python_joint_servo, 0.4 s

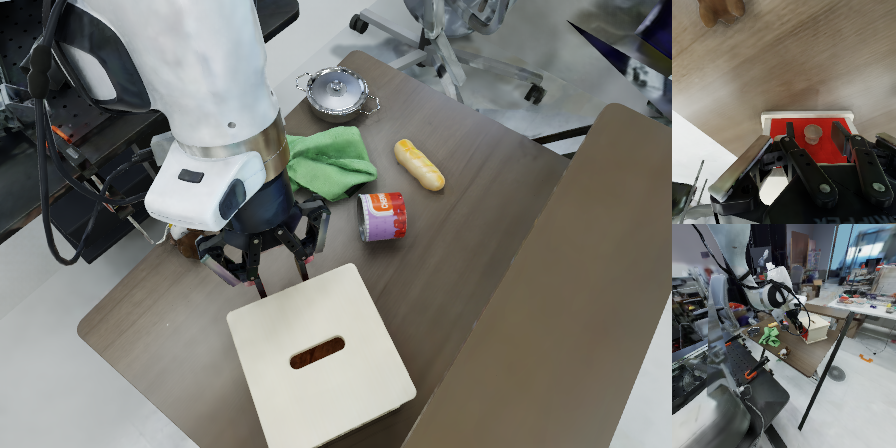R joints 8 43 -12 -116 -12 177 36, 653 -46 75, 30 -14 -94, 40 92 -1, 48. Camera 811 -126 554, -30 33 -90, 73 68 1
arm.servo_j([0.137, 0.753, -0.212, -2.028, -0.209, 3.088, 0.622])
arm.gripper.move(0.048)

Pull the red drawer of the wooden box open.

arm.servo_j([0.121, 0.826, -0.203, -1.953, -0.204, 3.108, 0.620])
arm.gripper.move(0.047)
